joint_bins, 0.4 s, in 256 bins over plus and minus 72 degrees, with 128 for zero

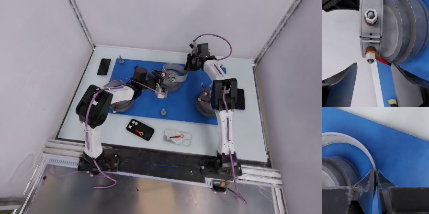R joints 7 144 123 -27 -21 6, 597 -151 59, 57 44 -69, 29 -90 -33, 5. L joints -29 118 69 20 24 90, 482 8 113, 53 -74 -41, -41 20 -89, 58. Camera -149 -25 937, 47 3 -88, 3 -100 -1

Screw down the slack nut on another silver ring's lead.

128 128 128 128 128 128 0 132 130 140 118 132 54 168
